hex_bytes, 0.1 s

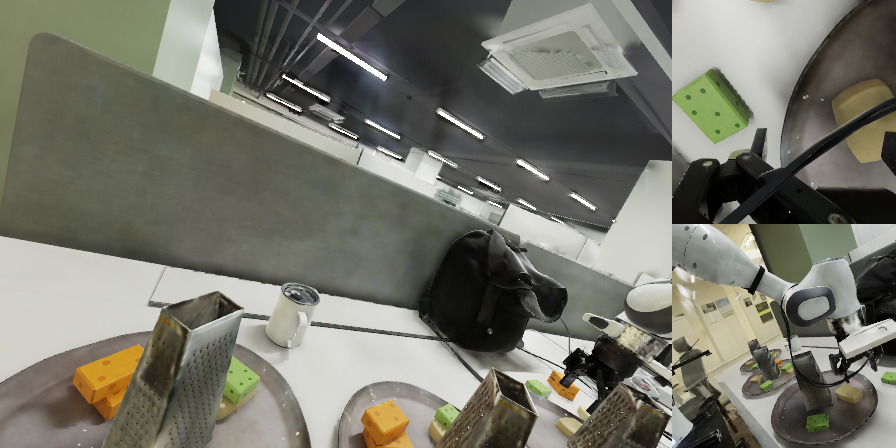R 735 281 568, -16 99 4, -13 2 -99, 86. Camera 346, 6 16 99, 93 -36 0

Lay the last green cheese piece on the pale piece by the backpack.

7ED7AB80282B7F38E50C3
